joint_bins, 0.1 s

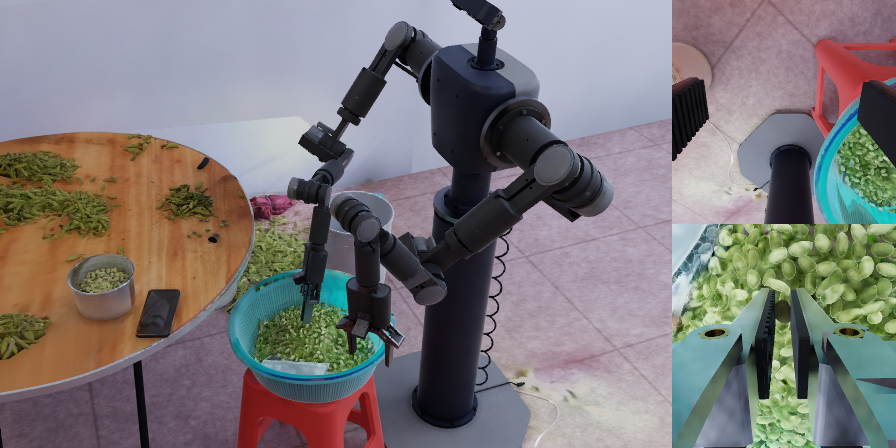R joints -53 96 39 -75 22 84 55, 474 36 -165, 25 23 -94, -2 -97 -24, 8. L joints -130 -105 89 -104 22 146 -33, 453 418 30, -5 2 -100, 66 -75 -5, 75. Camera 919 1472 1157, -29 -77 -56, -94 35 0

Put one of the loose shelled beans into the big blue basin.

128 128 128 128 128 128 128 25 128 128 128 128 128 128 128 255
